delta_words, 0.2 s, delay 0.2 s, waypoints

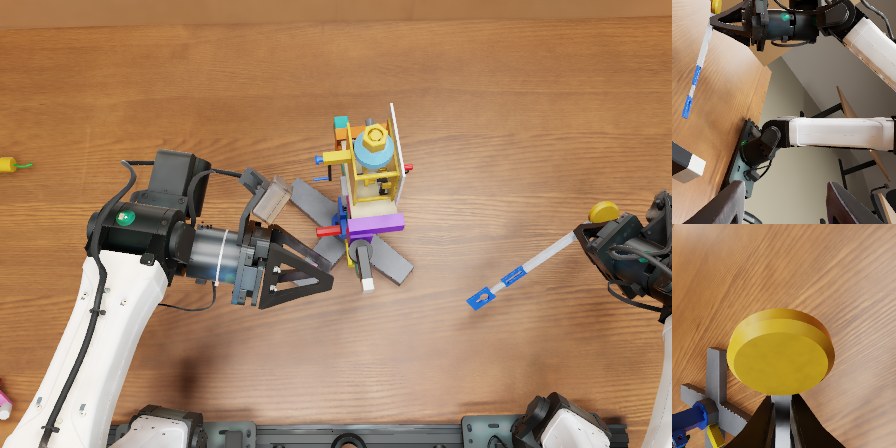R 344 739 252, -28 74 62, 66 61 -44, 8. L -15 614 162, 98 17 -13, 6 -81 -58, 42. Camera 913, 0 94 34, 100 0 0

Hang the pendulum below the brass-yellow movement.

R left 60 up 20 near 10 tipaway 9 ccw 6 tipleft 10 close 8 L right 12 down 4 near 16 tipnear 4 cw 1 tipright 2 close 1
